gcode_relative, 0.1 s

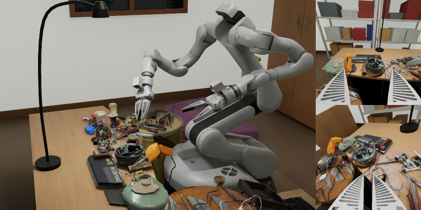R 504 2 148, 36 64 -68, 65 -70 -31, 21. L 337 250 232, 93 -2 -37, -1 -100 2, 119. Camera 1014 1693 864, -32 -88 -34, -94 34 0

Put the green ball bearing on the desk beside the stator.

T1 G91 G1 X4.7 Y10.3 Z-4.2 A-2.7 B0.6 C-0.8 S19.9
T2 G91 G1 X0.0 Y0.0 Z0.0 A0.0 B0.0 C0.0 S119.2
